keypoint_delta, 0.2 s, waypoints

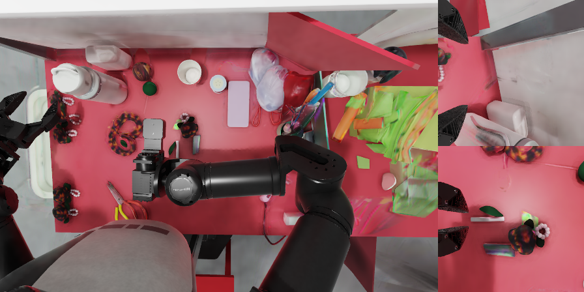R -178 777 -122, 0 100 0, 100 0 -4, 20. L -537 723 76, 21 58 78, 97 0 -26, 92. Camera 848, -4 99 -10, 100 4 0

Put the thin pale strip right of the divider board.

R500499501504500500495500501
